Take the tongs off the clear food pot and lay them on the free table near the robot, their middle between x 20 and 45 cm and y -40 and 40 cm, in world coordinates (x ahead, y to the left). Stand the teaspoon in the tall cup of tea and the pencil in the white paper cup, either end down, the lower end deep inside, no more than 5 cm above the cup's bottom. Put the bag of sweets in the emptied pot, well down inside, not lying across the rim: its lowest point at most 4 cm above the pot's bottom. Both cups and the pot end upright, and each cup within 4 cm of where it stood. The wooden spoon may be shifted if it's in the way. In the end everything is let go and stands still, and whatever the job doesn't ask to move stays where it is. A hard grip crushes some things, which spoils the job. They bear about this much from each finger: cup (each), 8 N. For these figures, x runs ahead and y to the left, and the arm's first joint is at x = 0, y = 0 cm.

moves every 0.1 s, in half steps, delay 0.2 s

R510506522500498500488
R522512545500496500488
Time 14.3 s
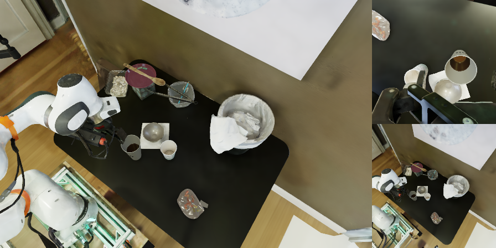C562 R431724345515598490409518538087e359639251

R534518571498490502490
R543522587495482503500
R550526596493476505500
R541520576493480505500
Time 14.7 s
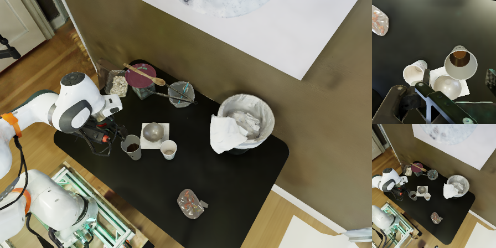C562 R433725350515598491409517537075e362637255

R541520578491476504500
R542518581491470504500
R547518588493464507500
R548522594493462507500
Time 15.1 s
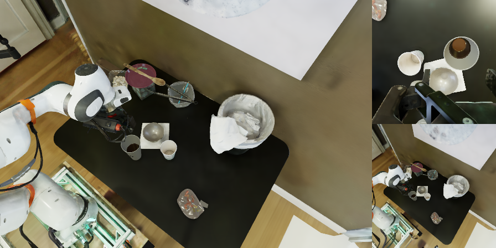C562 R439729360513599490405516528075e371631268

R552526597492460509500
R553528599492460509500
R543520575495470505500
R543522575495470505500
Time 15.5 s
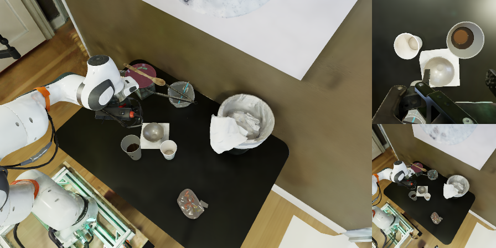C562 R444731372512599489401513510075e380628280

R545522577495468505500
R550522586495464505500
R542518571495472503500
R545524575495472503500
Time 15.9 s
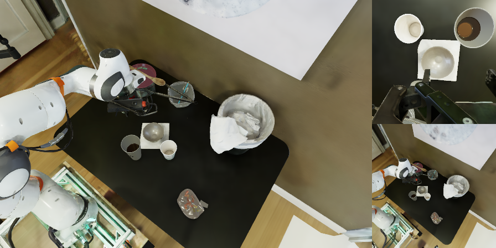C562 R449735382510599488401510496075e388628291

R549528578495470503500
R552530586495464505500
R546524573497470504500
R547528576497470504500
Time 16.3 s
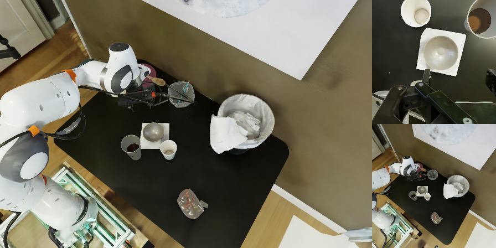C562 R453738391510599487401507484075e394630300

R549530578498468502500
R552534586498466502500
R544528573498472502500
R545532575498470502500
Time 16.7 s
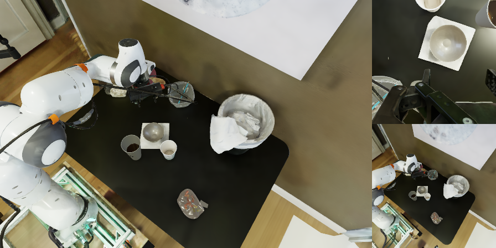C562 R459743402509599487405504469075e401634311

R547536578498468502500
R552538584498464500500
R542532571498472500500
R543536575498470500500
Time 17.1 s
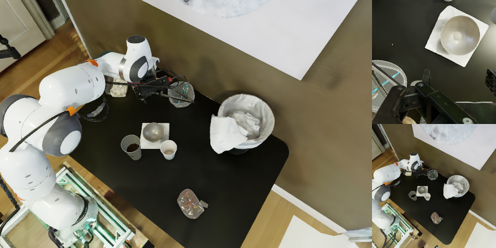C562 R465747411509599488410503456075e407639320

R543540577498468500500
R548542584498464500500
R541536568498472500500
R542542571496470499500
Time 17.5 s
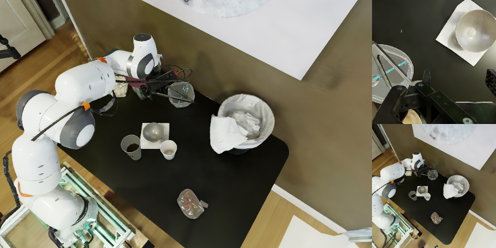C562 R470753421510599489417502444075e413646328

R544544571496468499500
R547548576496464499500
R538540562496472499500
R540546562496470499500
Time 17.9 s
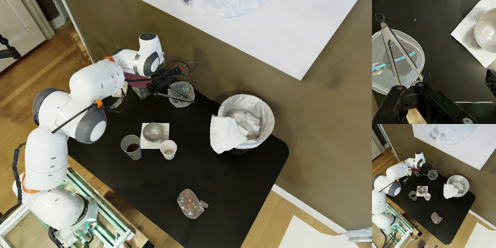C562 R476759430512599490426502433075e417654335

R542550562496466499500
R545554569496462499500
R535542553496472499500
R536548551496474499500
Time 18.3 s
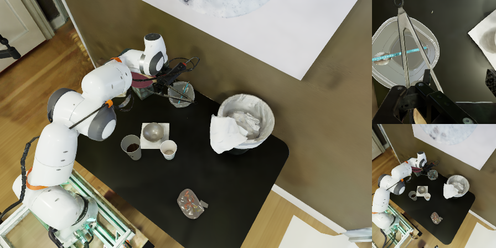C562 R481766439513599491437502423075e421664342

R534548547494474499500
R532546546496474497500
R529544544496476497500
R524534535496482497500
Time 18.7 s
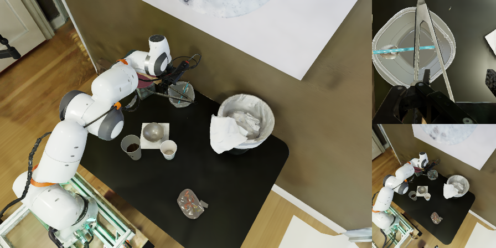C562 R485774445514599492447501415075e424674347

R520528526496486499500
R517522521496490499500
R515518517498492500500
R514518515498492500500
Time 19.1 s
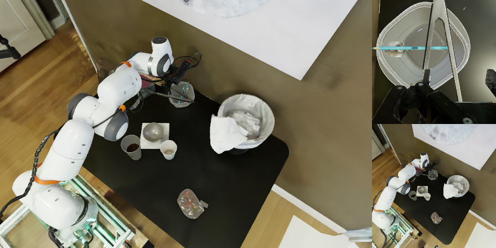C562 R488780450515599492454500411075e426683350

R512518510498492500500
R511516508498492500500
R509516508496494499500
R507512507496494497500
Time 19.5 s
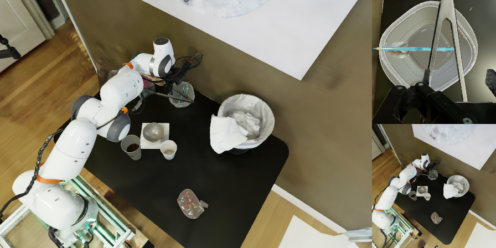C562 R490783451515599493455500410075e426689352

R505506505
R503502505
hold
R504496501
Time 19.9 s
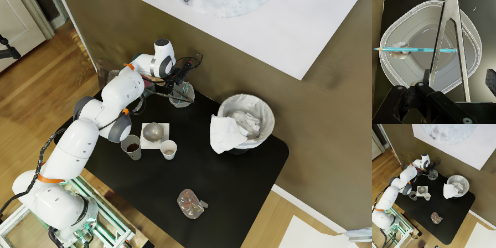C562 R490785452516598493456500410075e427692353

R502496498
hold
hold
hold
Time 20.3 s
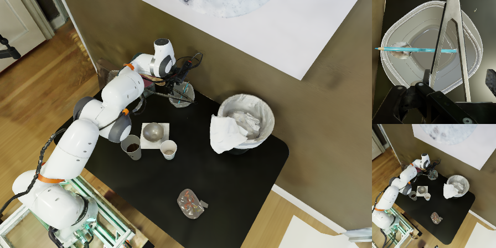C562 R491784453516598492457500410075e426692353

hold
hold
hold
hold
